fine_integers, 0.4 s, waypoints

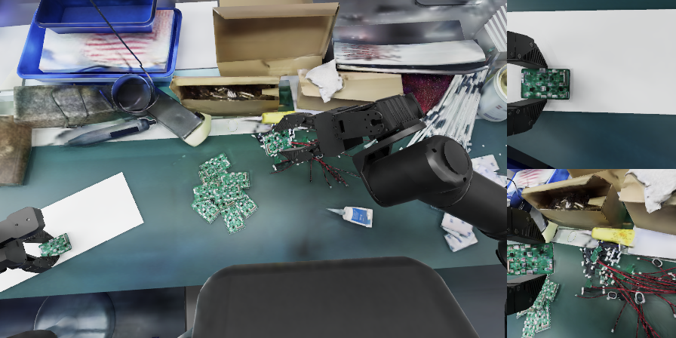R 368 -53 152, 22 56 -80, -90 -20 -39, 43. L 174 521 17, 1 0 -100, -92 -39 -1, 43. Camera 140 29 777, 26 -2 -97, -6 -100 0
36773,-5323,15178,-20392,14576,2070,4303,17378,52067,1743,-26122,17359,-159,4347

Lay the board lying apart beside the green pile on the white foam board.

36610,2310,13669,-19106,18239,4896,3000,17253,52218,1511,-26169,17235,-246,6349
